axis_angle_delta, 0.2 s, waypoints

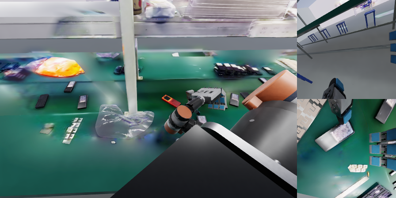R 322 -630 70, -37 2 -93, 40 90 -14, 68, tips -99 -55 142, -117 -137 144, -91 -155 141, -64 -172 138. L 298 482 -146, 88 30 -38, 29 -95 -8, 144, tips -104 35 147, -157 205 127, -127 221 127, -95 235 127. Base. Head -40 43. Camera 112 -39 662, 56 -47 -68, -64 -77 0

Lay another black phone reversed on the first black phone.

right position: 3.6 -3.3 -0.3; rotation: -0.01 -0.05 1.00 7.0; gripper: 7.2; thumb: 0.0 0.0 0.0; index: 0.0 0.0 0.0; middle: 0.0 0.0 0.0
left position: 0.0 0.0 0.0; gripper: 14.4; thumb: 0.0 0.0 0.0; middle: 0.0 0.0 0.0; ring: 0.0 0.0 0.0
base: 0.0 0.0 0.0
